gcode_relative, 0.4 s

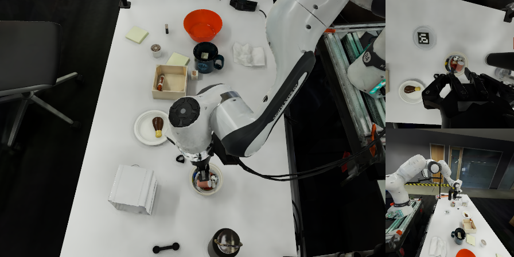R 602 299 154, -16 3 -99, -4 100 4, 38. Camera 659 591 1012, -3 -45 -89, -100 6 0

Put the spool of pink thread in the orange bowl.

G91 G1 X-2.0 Y8.3 Z-20.3 A-0.3 B0.3 C-0.2 S37.7
